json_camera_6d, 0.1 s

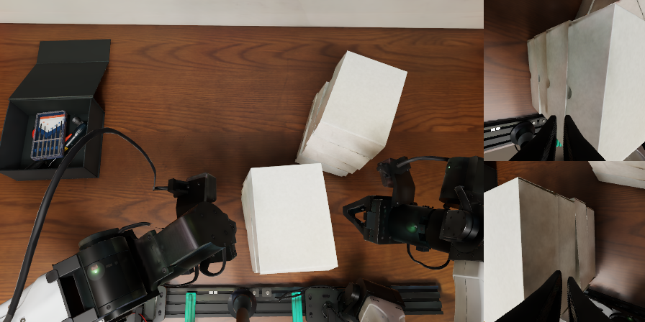R 192 91 569, -55 -2 83, 83 10 55, 3. L -20 117 552, 49 -3 87, 84 -23 -49, 5. Camera 790, 3 -33 -94
{"right": {"position": [0.192, 0.091, 0.569], "rotation": [0.093, -0.995, 0.036, 0.830, 0.097, 0.550], "gripper": 0.003}, "left": {"position": [-0.020, 0.117, 0.552], "rotation": [-0.219, -0.972, 0.089, 0.842, -0.234, -0.486], "gripper": 0.005}}

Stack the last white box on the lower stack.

{"right": {"position": [0.196, 0.092, 0.570], "rotation": [0.101, -0.994, 0.030, 0.841, 0.102, 0.531], "gripper": 0.003}, "left": {"position": [-0.026, 0.112, 0.557], "rotation": [-0.234, -0.970, 0.062, 0.855, -0.236, -0.462], "gripper": 0.004}}
